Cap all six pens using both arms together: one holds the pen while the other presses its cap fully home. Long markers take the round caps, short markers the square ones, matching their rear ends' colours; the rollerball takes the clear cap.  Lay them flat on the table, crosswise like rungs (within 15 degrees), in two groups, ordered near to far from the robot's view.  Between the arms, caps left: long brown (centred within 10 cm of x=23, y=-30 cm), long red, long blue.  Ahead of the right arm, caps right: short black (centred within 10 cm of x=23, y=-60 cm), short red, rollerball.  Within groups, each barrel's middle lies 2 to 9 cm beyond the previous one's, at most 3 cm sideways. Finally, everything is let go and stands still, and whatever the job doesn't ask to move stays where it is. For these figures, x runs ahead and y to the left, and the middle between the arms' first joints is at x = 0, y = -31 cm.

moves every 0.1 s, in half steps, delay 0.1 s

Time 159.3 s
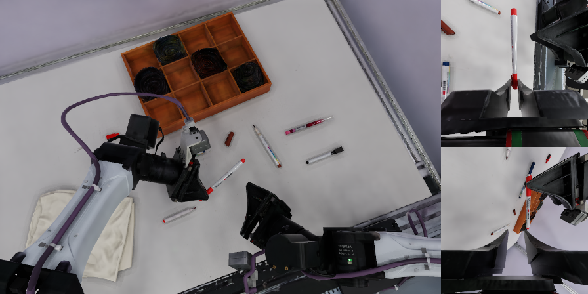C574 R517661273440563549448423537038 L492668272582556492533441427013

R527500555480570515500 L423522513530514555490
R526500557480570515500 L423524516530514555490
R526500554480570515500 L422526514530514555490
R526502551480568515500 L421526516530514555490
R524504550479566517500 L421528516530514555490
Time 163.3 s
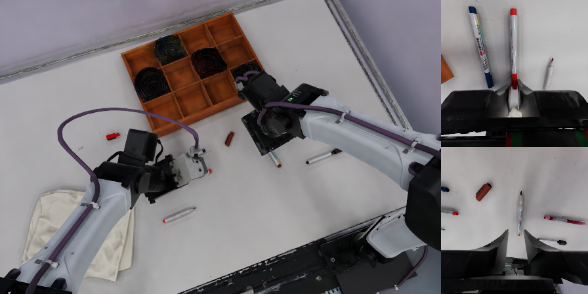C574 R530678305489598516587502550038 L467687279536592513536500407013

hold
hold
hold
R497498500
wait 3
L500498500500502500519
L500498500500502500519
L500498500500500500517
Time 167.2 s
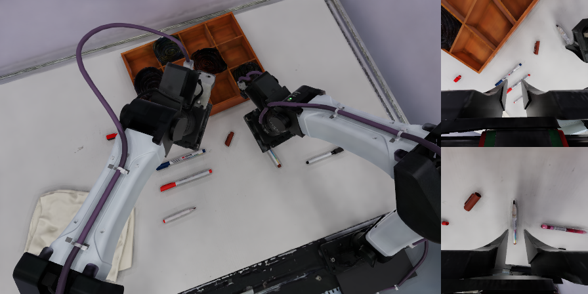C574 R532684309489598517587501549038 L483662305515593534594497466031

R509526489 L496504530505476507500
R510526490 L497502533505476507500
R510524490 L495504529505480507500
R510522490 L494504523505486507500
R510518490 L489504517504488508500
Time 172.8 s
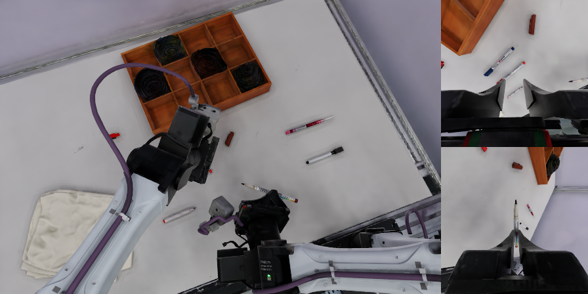C574 R528666272494560580526423559009 L486667290513592536594500465042

R503458490537488492492 L548536549498502503500
R500452487538486494492 L548534552
R498452480542482493492 L555530562
R493452477540480491492 L553538552
R492450481539482496492 L541540535493500505500
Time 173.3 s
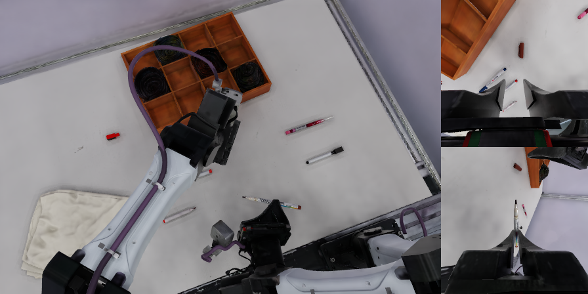C574 R529667267491548587512414549009 L498670301515591538593500464042

R487446484535484497492 L530536529493500505500
R484446488533484501492 L522532523493500505500
R483448489529486502492 L518528519493500505500
R484450495525488504492 L510526510493500505500
R482452493522488505492 L508528506493498505500
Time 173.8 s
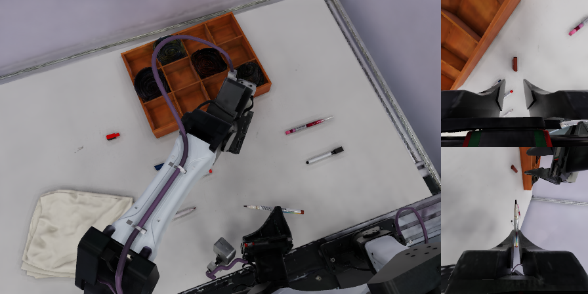C574 R530666263488538592504408539009 L504673307516591538593500463042

R481452492520488503492 L506528505493498505500
R480454489522486502492 L510528510493500505500
R480456489520486501492 L511528512493500505500
R480456489520486501492 L512530510493500505500
R481456492519486502492 L509530505493500505500
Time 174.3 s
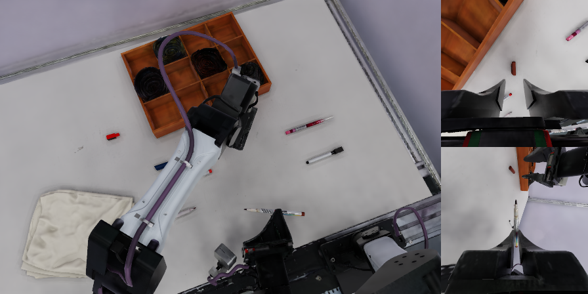C574 R530665262487534593502406534009 L506674310516591538593500463042

R479456494517486504492 L504528501493500505500
R481458495515488504492 L501526498493500505500
R480458497515490504492 L498524499495500506500
R481460498513490503492 L498524499496500505500
R480460497513490503492 L498524499496500505500
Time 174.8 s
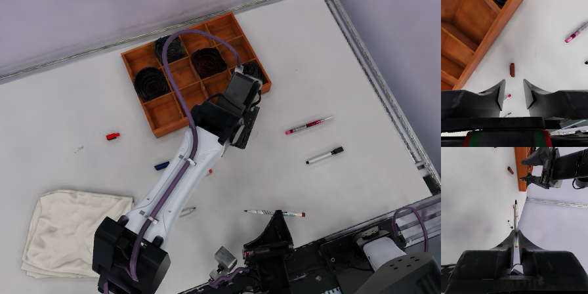C574 R530665261485531594501405532009 L508674310515592537593500463042

R484464498510490503492 L498524499496500505500
R490470500510492500492 L498524499496500505500
R498480503507496498492 L498518499
R500486503 L500506500
R502494501 L500494503
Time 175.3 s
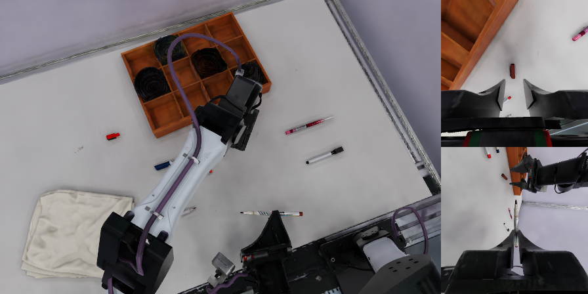C574 R528660261481526595501404526009 L507678310513593535593501463042

L502490504
L500494503
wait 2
L498506503
L496516505
L497528507
L495538509
L495544509
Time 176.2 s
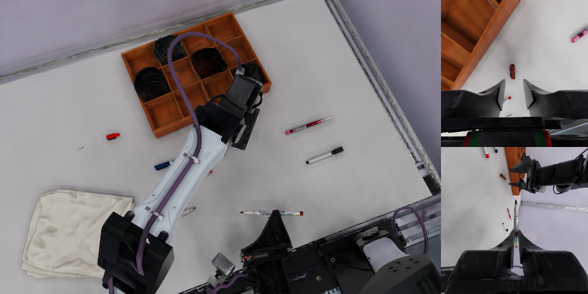C574 R528660261481525595500403525009 L508678311513592536593501463042

L492548507
L492546504
L493538502
L493536502
L493536502
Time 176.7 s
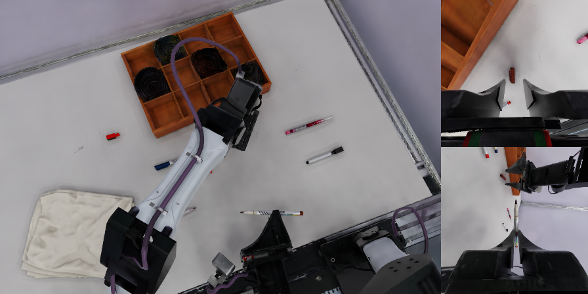C574 R528660261481525595500403526009 L508682311513592536593501463042

L493534502
L493534502
L493532502
L492530501
L493528499
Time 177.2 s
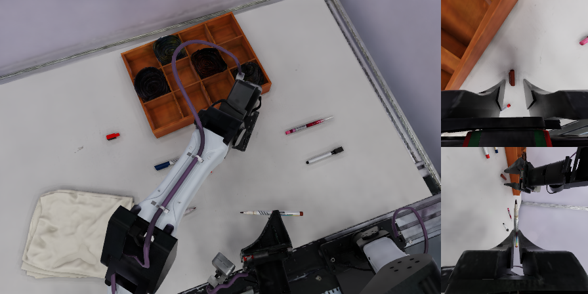C574 R528660261481526595501404526009 L508684311514592537593501463042

L493526499
L493522499
L492522501
L490522500
L493520499
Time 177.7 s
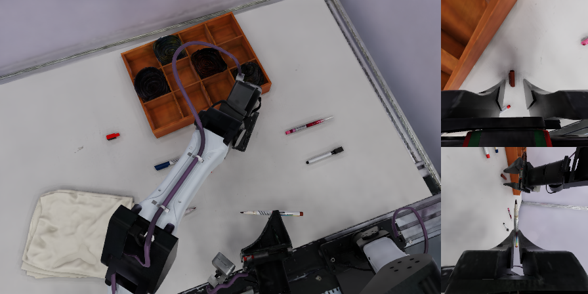C574 R528660261481526595501404526009 L508685311514592537593501463042

L494516498
L496506502
L496504502
L496504502
L496504502
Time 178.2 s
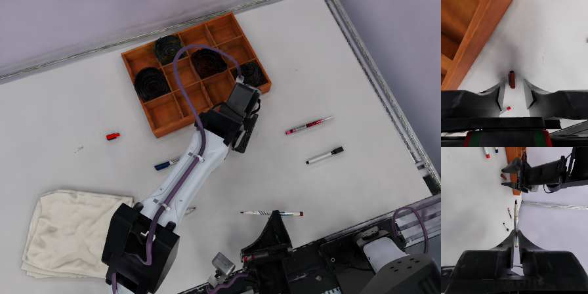C574 R528660261481526595501404526009 L508687311514592536593501462042

L497504500
L497502500
L496502499
L496502499
L496502499
L496502499
L497502498
R477500500500498500492 L497504500499498502460
R454500499500494500492 L497504500499498502460
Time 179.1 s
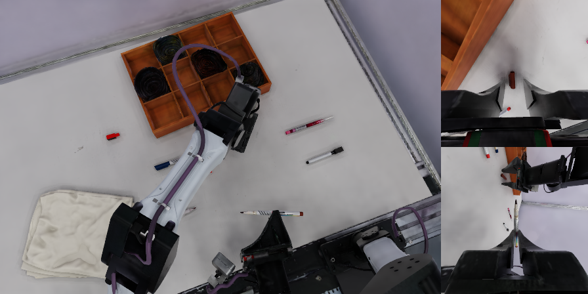C574 R528660261481526595500404526009 L508687311514592536592500462035

R426506497499492502492 L496504499499498502472
R407512498502490501492 L495504496498498503487
R398516500504488501492 L495504496498498503487
R395528500508486496492 L495504496498498503487
R396538499509486495492 L495504496
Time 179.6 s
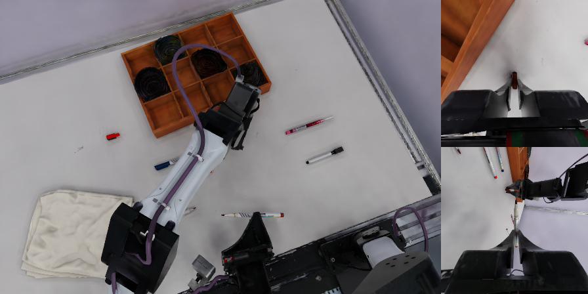C574 R516661260477530593502405531009 L508687312515592536592500462013

R396540499510486498492 L495504496
R403540499510488500492 L495488496
R410538500512490502492 L495472496
R435526502510492503492 L494444495
R458516502510496503492 L492416494498500503490
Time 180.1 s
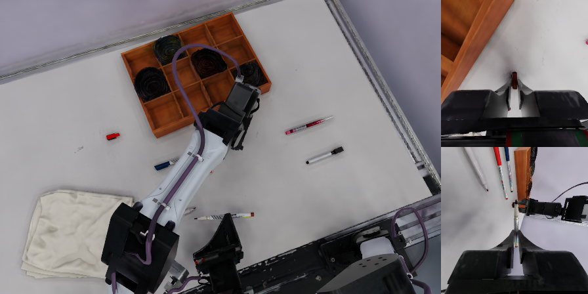C574 R501668259472531591496405531009 L508687311514592536593501462013

R476506504510498503492 L480408484495512503490
R485502506510500503492 L465412470492524504490
R488502506510500503492 L446430446485536506490
R488504506510500503492 L438424433483544505490
R491504505509502502492 L460418445491538498490
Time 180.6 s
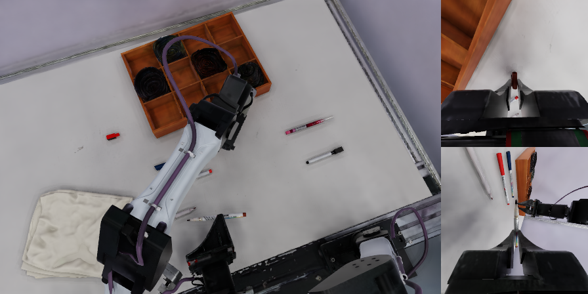C574 R497669259470529591496405530009 L500682308510596527589503455013

R495502503 L468412447492542494490
L471418441492546491490
R502496501 L477432446493540492490
R504498501 L469436437490542490490
L467434433492544488490
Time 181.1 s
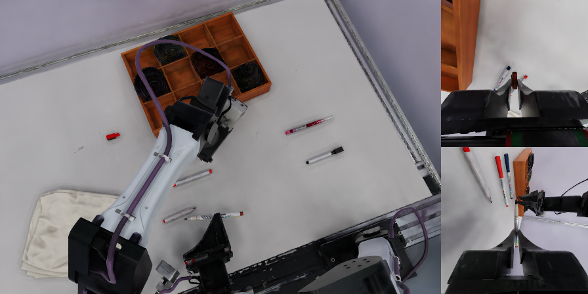C574 R496670259470526592497404526009 L490678298513598515577499436013

L476436440493538487490
L476434434494542485490
L475436432494544482490
L483444435493540484490
L482444429493542479490
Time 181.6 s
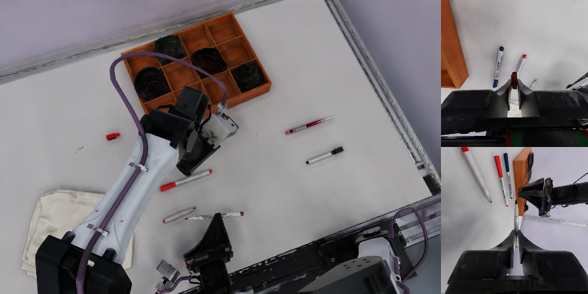C574 R496670259470526592498404526009 L482675288518598504562492422013

L480448423493544477490
L485452429495538478490
L488452426496540476490
L490454426497540472490
L495460427496536473490
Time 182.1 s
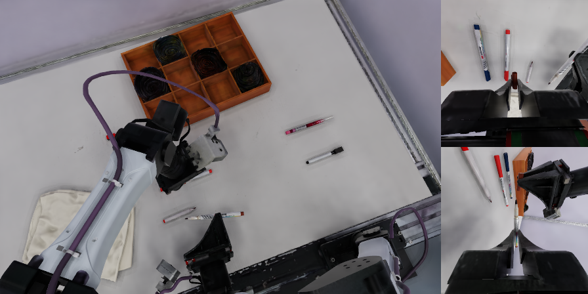C574 R496670259471526592498404526009 L475673276525597494543484411013

L498460429496534473490
L503460438498532473490
L504464437497530475490
L506464441497526475490
L509464451497520478490
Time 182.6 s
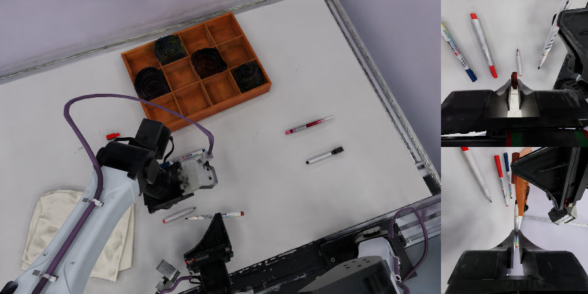C574 R496670259471526592498404526009 L470673266531594486525478406013

L512464456498516480490
L513464462498514480490
L514464463498512480490
L513466462497510482490
L513466462497510482490
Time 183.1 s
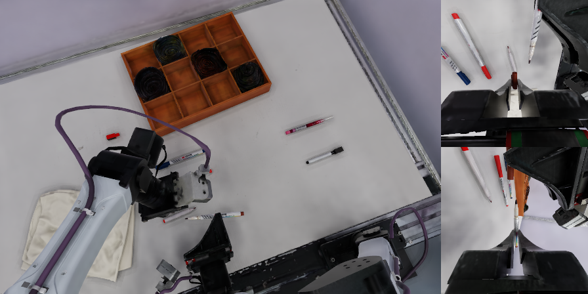C574 R496670259471526592498404526009 L469674261535592483515476404013

L514466463497508482490
L515464468497506485490
L516464474497504488490
L517462478497502488490
L517464478497502488490
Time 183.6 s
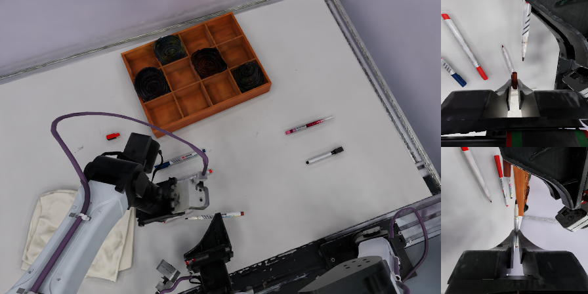C574 R496670259471526592498404526009 L468674259537591482511476404013

L517464478497500488490
L517464478496500489490
L515468481496500489490
L511478486495500493490
L508490493
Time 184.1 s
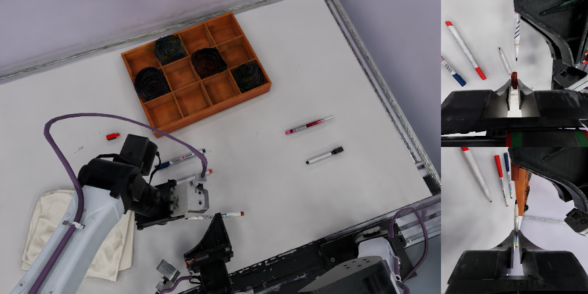C574 R496670259471526592498404526009 L470670257541589481510475404013

L504496501
L502498507
L501498508
L501500508
L501502506
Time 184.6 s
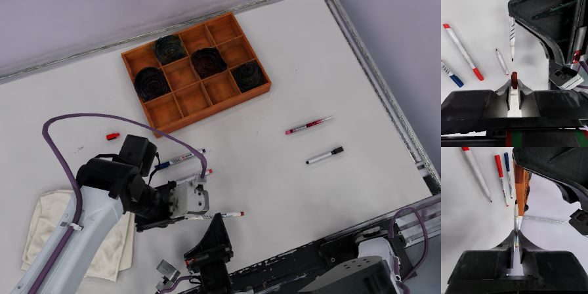C574 R496670259471526592498404527009 L470669256542588480510473404013

L499504504
L499504502
L499504502
L499504502
L499504502
L503508502
L507512503
L513512503
L519512502
L516510500
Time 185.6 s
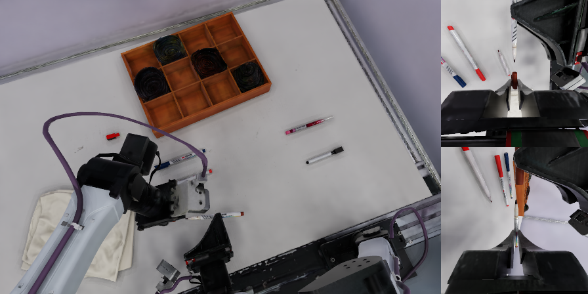C574 R496670259471526592498404527009 L471669257542589481509475404013

L517508501
L517508501
L516506502
L516504502
L515504504
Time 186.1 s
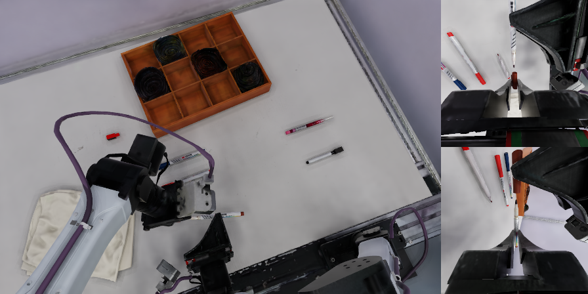C574 R497670259471526592497404527009 L474670256542589480508474404013

L513504503
L510504503
L509504502
L506504502
L506504502
